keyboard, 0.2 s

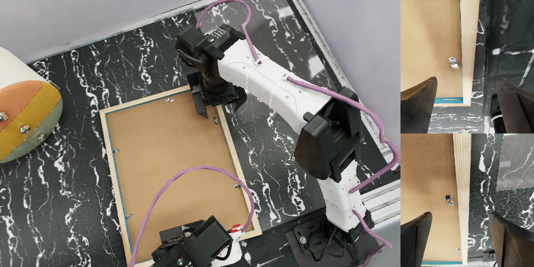R 50 681 275, 6 100 7, 96 -8 27, 71. L -55 702 -85, 6 100 0, 28 -1 -96, 72. Camera 757, 0 96 29, 100 0 0

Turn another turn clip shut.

R> d1 f8 L> a2 f8 s1
